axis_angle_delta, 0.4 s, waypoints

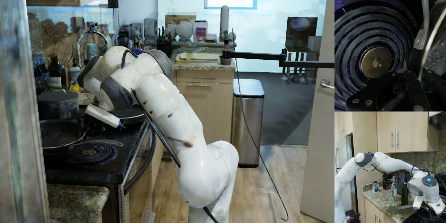R 497 552 126, -14 51 -85, -25 81 53, 9. Camera -982 -54 813, 93 16 -34, 17 -99 0

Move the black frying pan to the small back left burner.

position: 1.3 7.0 -1.3; rotation: -0.17 0.39 -0.91 2.7; gripper: 0.0
